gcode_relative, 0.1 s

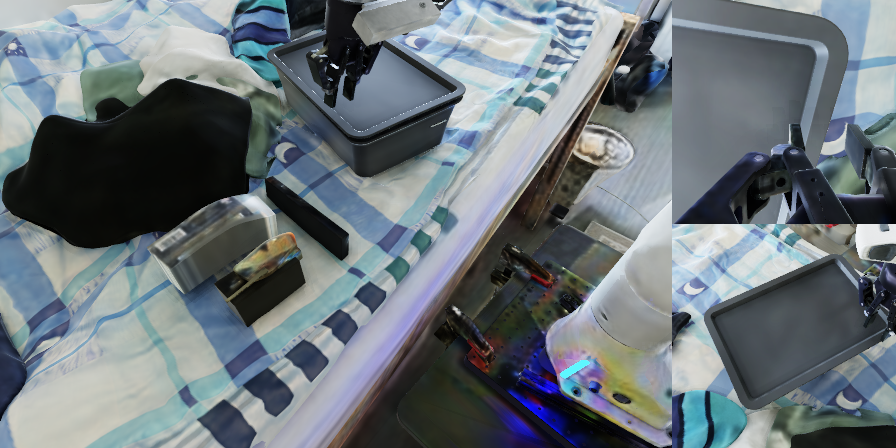R 528 60 152, 9 12 -99, 8 99 12, 37. Camera 76 495 563, 48 -43 -76, -70 -71 -3

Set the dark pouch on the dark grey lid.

G91 G1 X-4.1 Y25.1 Z-3.9 A-1.2 B1.0 C0.7 S36.4
